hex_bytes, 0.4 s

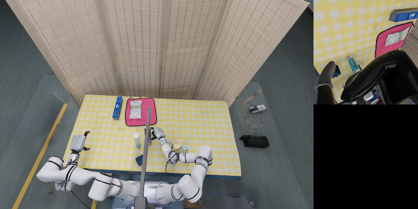R -24 1230 500, -84 54 -4, -5 0 100, 42, tips -14 96 122, -25 131 136, -30 87 92, -42 91 72, -59 88 68. L -442 1145 425, 47 77 44, -5 -47 88, 99, tips 11 66 139, 22 155 138, 32 82 94, 39 80 74, 53 87 60. Camera 1418, 2 84 54, 100 -3 0

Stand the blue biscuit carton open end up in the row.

7C073F8B27EE859805A288008008008008008008008008008008008008008008008008008008008008000388008008007FE80C7FD800800800800800800800800800
